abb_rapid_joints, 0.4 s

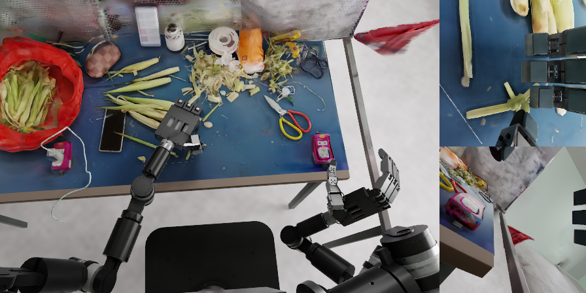R joints 97 -74 -123 -50 87 -126 -8, 349 -462 131, 94 2 -34, -1 100 3, 114, tips -112 -40 144, -161 -173 131, -136 -195 131, -109 -214 123. L joints -91 -97 -91 79 -67 -8 -93, 514 17 24, -12 0 -99, 98 17 -12, 6, tips -109 75 123, -92 90 115, -62 99 112, -41 119 108. Camera 51 -39 1196, 34 -2 -94, -7 -100 0
T_ROB_R: MoveAbsJ [96.7,-74.0,-122.8,-49.7,87.0,-126.1,-8.4], vmax, fine, tool0;
T_ROB_R: g_MoveTo 114.0;
T_ROB_R: Set_thumb [-111.7,-40.3,144.2];
T_ROB_R: Set_index [-160.9,-173.0,130.8];
T_ROB_R: Set_middle [-136.0,-195.4,130.8];
T_ROB_R: Set_ring [-109.1,-214.0,123.0];
T_ROB_L: MoveAbsJ [-91.4,-97.3,-91.4,78.7,-67.1,-7.9,-93.2], vmax, fine, tool0;
T_ROB_L: g_MoveTo 6.5;
T_ROB_L: Set_thumb [-108.5,74.9,122.8];
T_ROB_L: Set_index [-91.5,89.6,114.8];
T_ROB_L: Set_middle [-61.6,99.0,112.4];
T_ROB_L: Set_ring [-40.9,119.3,107.7];

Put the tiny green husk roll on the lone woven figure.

T_ROB_R: Set_index [-160.8,-172.8,130.9];
T_ROB_R: Set_middle [-135.8,-195.2,131.0];
T_ROB_R: Set_ring [-109.0,-213.9,123.1];
T_ROB_L: MoveAbsJ [-92.0,-95.2,-88.8,77.1,-69.3,-5.6,-93.9], vmax, fine, tool0;
T_ROB_L: g_MoveTo 5.4;
T_ROB_L: Set_thumb [-108.1,75.5,122.2];
T_ROB_L: Set_index [-92.1,90.2,114.7];
